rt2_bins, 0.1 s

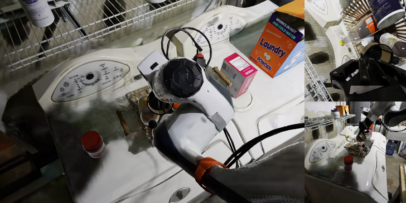R 585 -1 224, 56 -14 -82, -76 32 -57, 6. Camera 197 179 773, 53 -20 -83, -36 -93 0

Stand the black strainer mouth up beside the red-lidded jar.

0 128 128 128 128 128 128 255
